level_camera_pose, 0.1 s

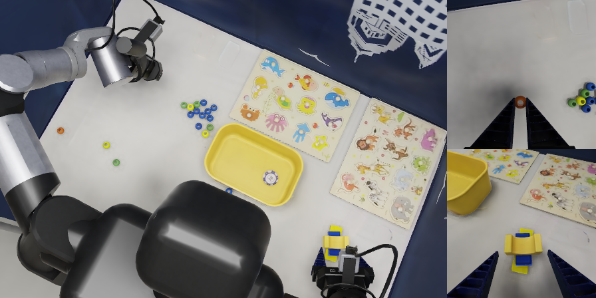R 279 1328 82, 3 63 78, 100 0 -3, 76. L -189 1314 561, 23 91 35, 84 0 -55, 18. Camera 1397, 0 97 25, 100 0 0
R570832271503563578600500497076 L453829390523591535584500445018

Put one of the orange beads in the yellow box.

R570830270503563578600500497076 L460824385522591534583500445002
